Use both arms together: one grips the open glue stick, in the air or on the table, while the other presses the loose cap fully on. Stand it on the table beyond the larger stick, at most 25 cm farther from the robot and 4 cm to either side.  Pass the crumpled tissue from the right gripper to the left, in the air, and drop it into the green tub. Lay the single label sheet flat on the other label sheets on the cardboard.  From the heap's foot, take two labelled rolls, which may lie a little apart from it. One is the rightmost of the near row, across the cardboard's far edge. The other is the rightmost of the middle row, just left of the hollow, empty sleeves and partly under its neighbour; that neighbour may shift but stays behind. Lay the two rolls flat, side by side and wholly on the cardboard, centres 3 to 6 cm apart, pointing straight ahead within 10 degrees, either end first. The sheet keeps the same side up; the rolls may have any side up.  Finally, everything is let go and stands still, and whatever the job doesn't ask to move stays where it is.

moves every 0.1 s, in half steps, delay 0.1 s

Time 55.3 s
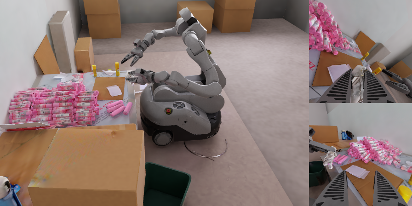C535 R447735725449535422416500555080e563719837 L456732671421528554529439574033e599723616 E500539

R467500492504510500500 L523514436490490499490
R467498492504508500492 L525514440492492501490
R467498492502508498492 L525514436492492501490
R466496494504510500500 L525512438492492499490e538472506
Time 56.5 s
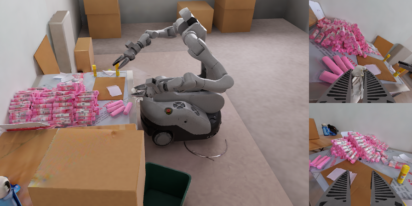C535 R426738721436543437430500571061e540724833 L469740631413537532514456589033e619712623 E500539

R462492496502510500500 L522508430490490501490
R460490496502510500500 L520508432492490501490
R462492494502510498500 L520508430492490501490
R462490494502510500500 L520508432492490501490
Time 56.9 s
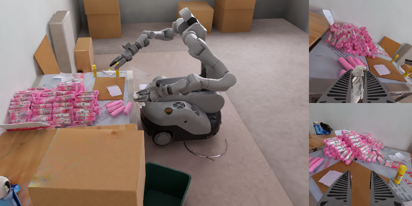C535 R421739720433546442434500575058e533727829 L472742619411538524509461592033e622709625 E500539

R462490494502510500492 L522508430490490501490
R462494494502510498492 L522508428490490501490
R462492494502510498500 L520506432492492501490
R463494492502510500500 L520506430492492501490
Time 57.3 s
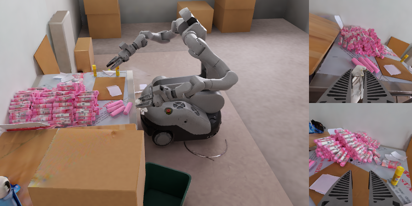C535 R414739719430548447440499580049e525730822 L476744605410540516503467594033e625707626 E500539

R463496490502510500500 L520508428490490501490
R465498492502508498500 L520508432490490501490
R463500488500506498494 L519514434490490499490
R461504488500506498494 L522520432492490497490
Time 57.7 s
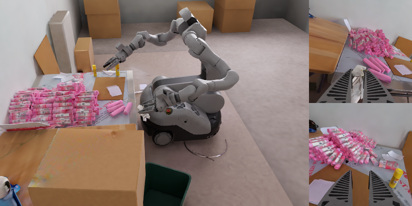C535 R407740717428550453445499583048e518732815 L480747592409541508497474596033e626706627 E500539

R461506490502508500500 L519520436492490497490
R459506489502508500500e477512457 L519522436492490495490
R459510485 L519526436492490495490
R461510486500504498500 L519526436492490495490
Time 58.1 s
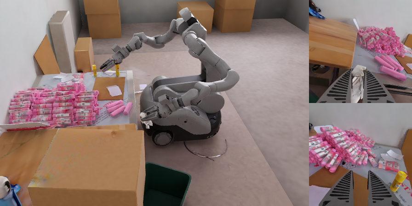C535 R400742715426552456448499586043e513734808 L485753580410544500489478597033e626705626 E500539

R463510486502506498500 L519528438494490495490
R459510485502506500500 L519528438493488493490
R461510486500506500500 L517528439493488493490
R461508486500506498494 L515526439492490495490
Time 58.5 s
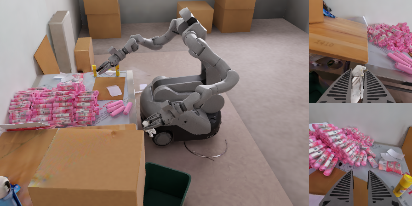C535 R393746712426554459451498587043e509734801 L489759568413548491481483597033e625705625 E500539

R459506485500506498494 L515528435492490495490
R459506487 L515526437492490495490
R459510487502506500500 L515524437494490495490
R459508485500506500500e483500456 L517526436492490495490
